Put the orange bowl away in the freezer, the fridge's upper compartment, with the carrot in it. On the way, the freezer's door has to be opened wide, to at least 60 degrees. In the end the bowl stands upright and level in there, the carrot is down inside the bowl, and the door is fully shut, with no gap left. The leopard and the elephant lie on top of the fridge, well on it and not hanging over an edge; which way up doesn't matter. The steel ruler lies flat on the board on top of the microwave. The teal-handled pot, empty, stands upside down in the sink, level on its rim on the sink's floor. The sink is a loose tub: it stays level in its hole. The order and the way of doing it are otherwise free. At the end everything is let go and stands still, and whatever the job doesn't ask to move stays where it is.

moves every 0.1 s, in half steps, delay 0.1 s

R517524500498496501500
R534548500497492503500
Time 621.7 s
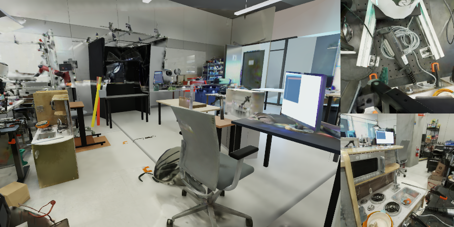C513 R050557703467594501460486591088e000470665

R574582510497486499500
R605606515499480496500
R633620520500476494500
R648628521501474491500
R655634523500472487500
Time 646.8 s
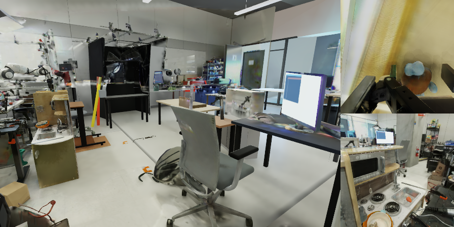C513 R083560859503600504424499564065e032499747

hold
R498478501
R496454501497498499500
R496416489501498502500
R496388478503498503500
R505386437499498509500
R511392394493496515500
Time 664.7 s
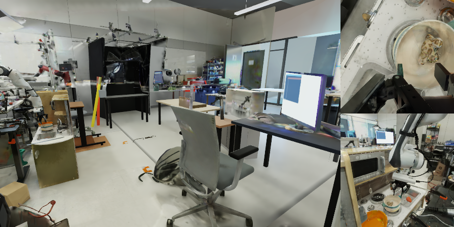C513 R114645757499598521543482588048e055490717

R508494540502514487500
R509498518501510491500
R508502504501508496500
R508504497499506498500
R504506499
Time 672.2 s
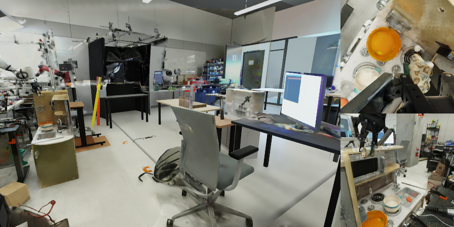C513 R079561801503596526536474590033e009459696

R473378603489502500490
R466408623491504499490
R461436640491504499490
R458474649492506501490
R458500654492506501490
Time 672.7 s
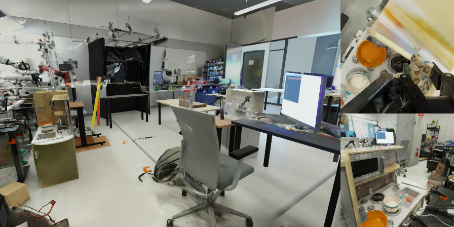C513 R070538821503596526537475589033e009460701

R458526654494508500490
R458540654495508498490
R456544650495508498490
R458542649496508499490
R467550620499506498490
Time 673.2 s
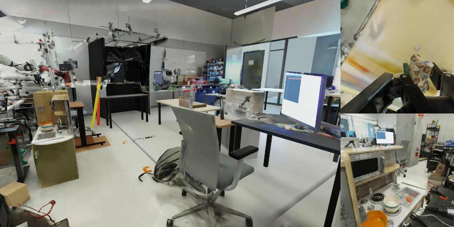C513 R057541848503597526540475588033e014467718

R478560591501506496490
R492572550499504496490
R502578523
R505568509499502498490
R507560502497500499490
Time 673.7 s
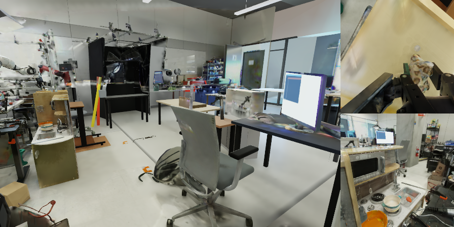C513 R051553860503597525541476588033e017474729

R506540500
R508522499
R509512501
R509508501
R509508501
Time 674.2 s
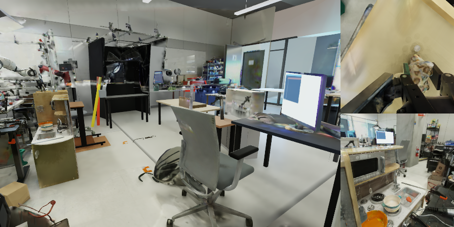C513 R051558860502597524541477588033e017475730

R509508501
R508508499
R506508500
R502506499
R500502500
hold
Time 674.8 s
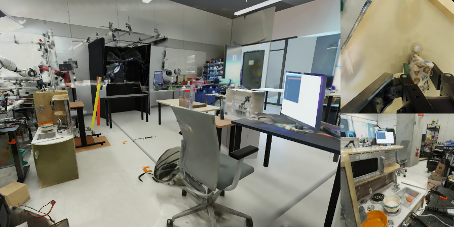C513 R052559860504597524541476588033e018475731

hold
hold
hold
R500498500500502500532
R500498500500500500532
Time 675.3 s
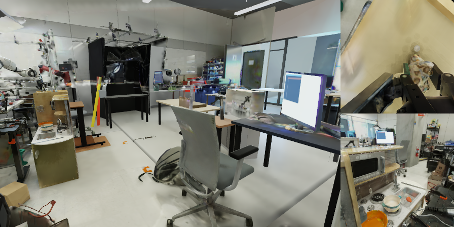C513 R052559860504597524541476588033e018475731

R500498500500500500532
R500498500500500500525
R500498500500500500516
R500498500500500500507
hold
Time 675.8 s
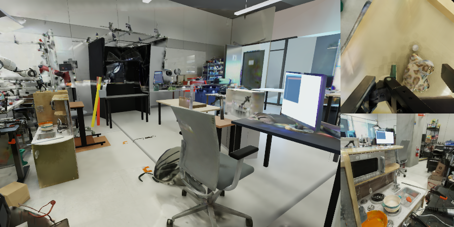C513 R052559860504597524541476588065e018475730

hold
R498470494500504500500
R495442487499506503500
R497410469499510504500
R500392447498512507500
R514408403493504509500
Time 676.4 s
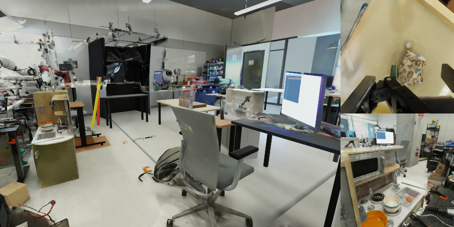C513 R053552860505596526544475586065e017473728

R524434366489498510500
R536456336486488514500
R541466319484482514500
R547468313485480516500
R547468313487478517500
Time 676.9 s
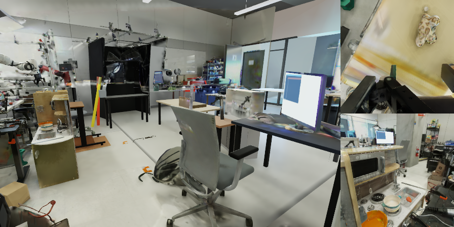C513 R062540839501598520544481588065e015466715

R546480315489478517500
R547492317489478517500
R550516320490478514500
R552534326490478512500
R554560338492478507500
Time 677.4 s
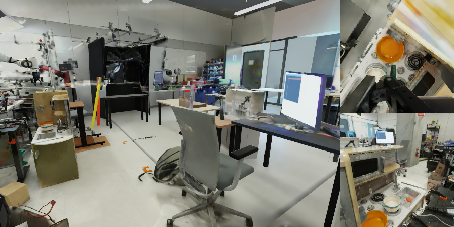C513 R077537807494599512536491593065e012461702

R556580348492478503500
R555606365494478502500
R559624381496480499500
R558640396497482499500
R559650404499484496500
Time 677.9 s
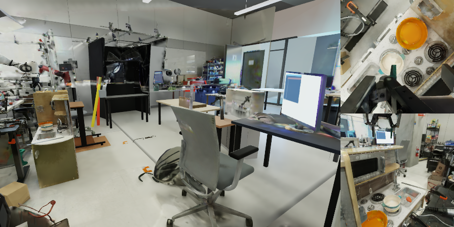C513 R090554781491599506527497596065e012460696

R559656411499484496500
R558658413499484496500
R559658415501484497500
R559656417501486497500
R564656419501486497500
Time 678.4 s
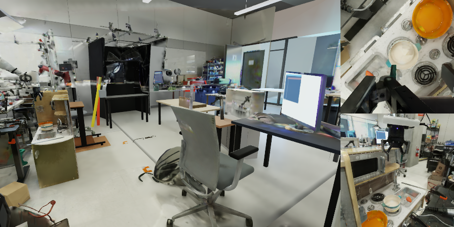C513 R101582764494600504520497598065e020462699

R568656422502486499500
R575656424502486499500
R584658425499484498500
R585658424499484498500
R589660428499482498500
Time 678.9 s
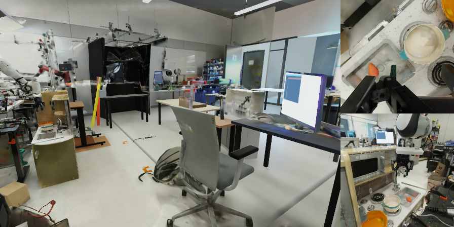C513 R113610748496600503513498599065e035470706

R589660429501482497500
R591660429502482499500
R592660426501480497500
R597660422499480498500
R599658422499480496500
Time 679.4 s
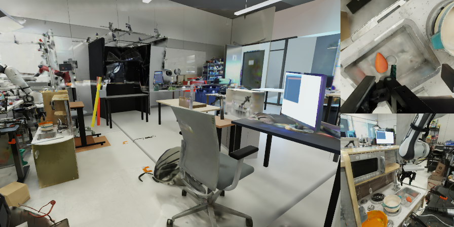C513 R127638732498600501503499600065e055486709

R601658421499478496500
R592640431497480499500
R586622437497480503500
R558586447496484501500
R531556455497488499500
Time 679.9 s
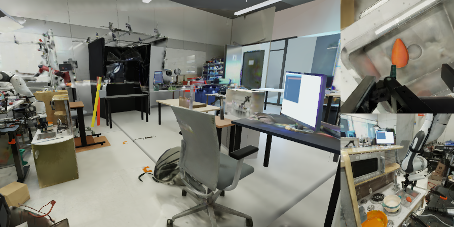C513 R141662717498600498494501600065e070506707

R513530472498492501500
R509512484499494498500
R511504494499494498500
R511502494499494498500
R509502495499494498500
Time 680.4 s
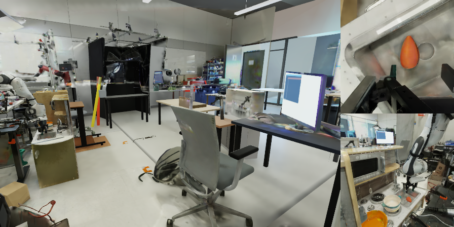C513 R142667713498600498492502600065e073512705

R509504495499494498500
R507504495
R506504494
R504504494
R502504495
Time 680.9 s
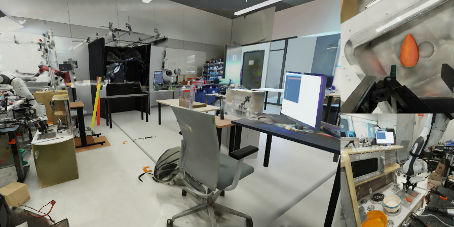C513 R143667713499600498490502599065e073512705

R501502497
hold
hold
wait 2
R509526501504502499495
R517552505509506497495
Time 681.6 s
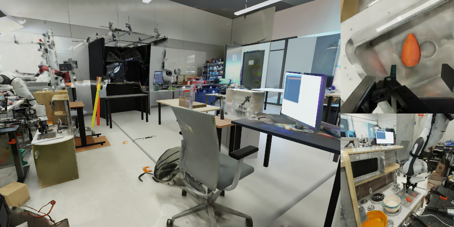C513 R143668713499600497489502599064e074514705

R518586504509508495500
R517612507509508495500
R515610507506506500500
R515600512504504505500
R503568509
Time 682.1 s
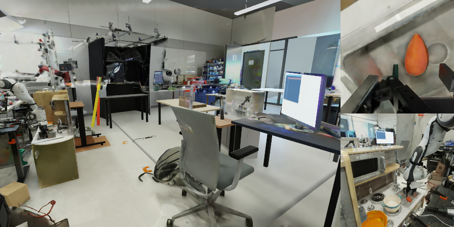C513 R145682711501600499492501600059e077525703

R487542505501502502500
R484518504
R489504506
R496496508
R496494508
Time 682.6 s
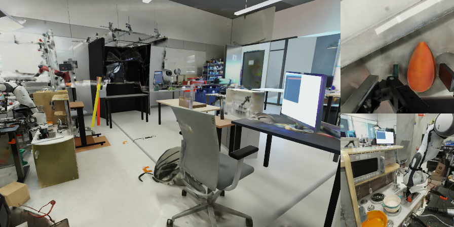C513 R144690711500600499491501600059e078532704

R496496508
R496496506
R497496503
R496496501
R497496499
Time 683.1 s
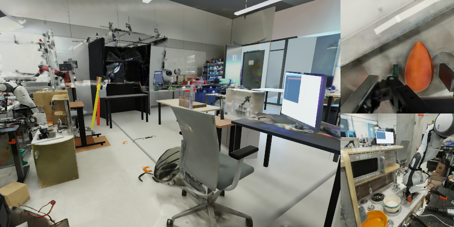C513 R144690712500600499493501600059e078532704

R497496499
R497496499
R497496499
R497496499
R497496499
R497496499
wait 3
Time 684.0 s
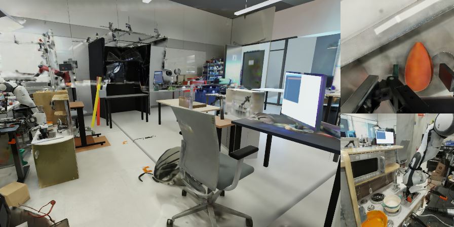C513 R143689712500600499492501600059e078532704

hold
hold
R500500500502500499460
R500500500502500499460
R500500500502500499460
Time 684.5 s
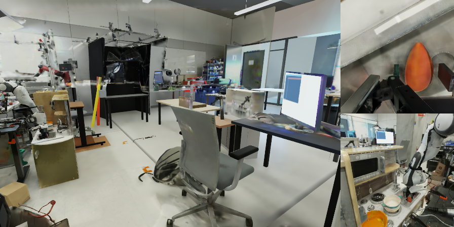C513 R143689712500600499492501600052e078531704

R500500500500502500460
R501500502500500500462
R501500502500500500470
R501500502500500500471
R500500500500500500471
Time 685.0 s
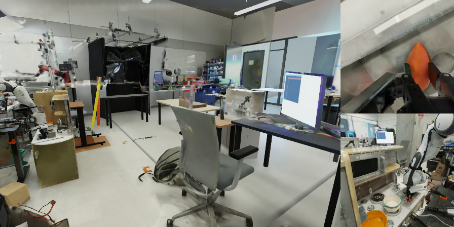C513 R143689712500600500493500600029e078531704

hold
R489468498499500504490
R475438494498502507490
R472392493496502506490
R473354489496500506490
R455338506491496505490
R433336520489492506490
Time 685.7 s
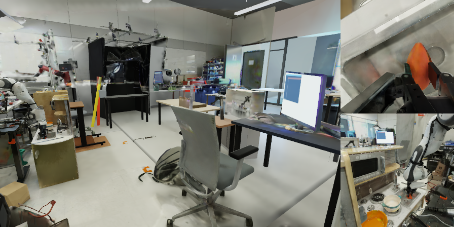C513 R143676712500600500493500600029e075520704

R408346540486484509490
R391354552483480511490
R385370565483478506490
R384380574483478500490
R383412587488484490490
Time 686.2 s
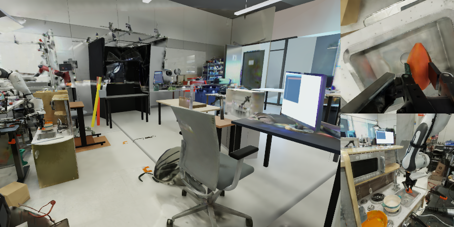C513 R130651723499600495480505598029e062496712

R384438597493488481490
R396476612502496470490
R407506621509502461490
R423522630515504465490
R435530638517502470490
